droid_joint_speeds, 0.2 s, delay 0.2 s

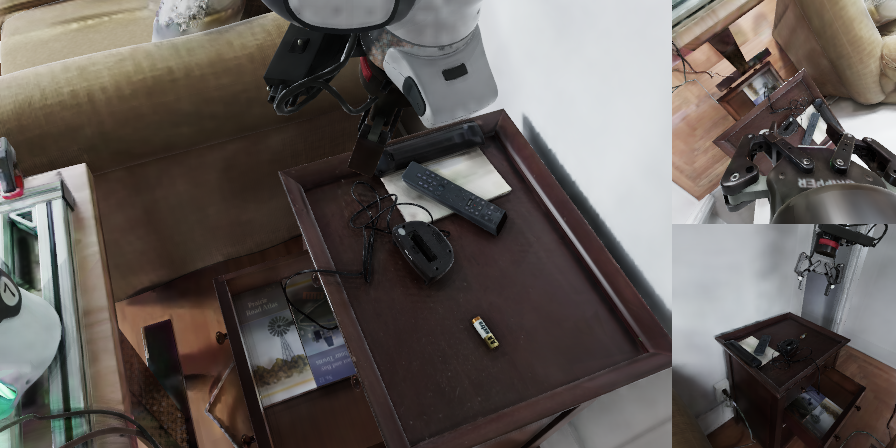R joints 8 -3 -12 -134 17 127 22, 485 18 541, -6 27 -96, 62 77 18, 88. Camera 303 -386 1026, 18 52 -83, 95 -32 0

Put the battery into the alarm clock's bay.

[0.40, 0.88, -0.63, 0.45, 0.52, 0.15, 0.22, 0.00]
